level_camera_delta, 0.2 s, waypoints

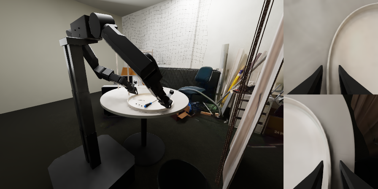R 222 372 821, 50 71 49, 60 12 -79, 29. L -61 369 1160, 57 71 42, 67 -12 -73, 29. Camera 409, 0 31 95, 100 0 0

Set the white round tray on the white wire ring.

R497509503501500500501 L497512499499498501502
